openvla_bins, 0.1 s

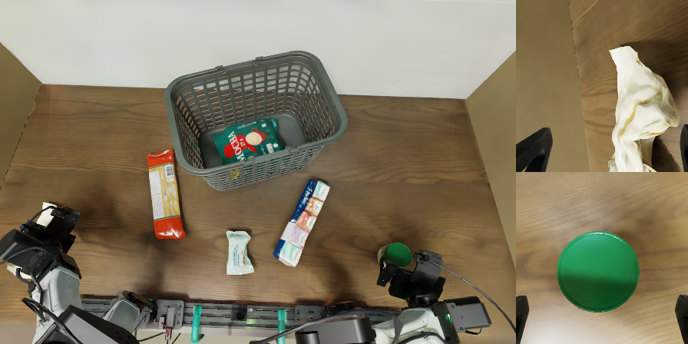R 383 252 755, 18 -30 93, 96 26 -10, 97. L -571 159 766, -64 -26 72, 57 48 67, 81. Camera 893, 0 -38 -93

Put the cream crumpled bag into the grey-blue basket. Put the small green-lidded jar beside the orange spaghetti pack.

127 129 132 128 126 129 235 128 131 134 127 129 127 194
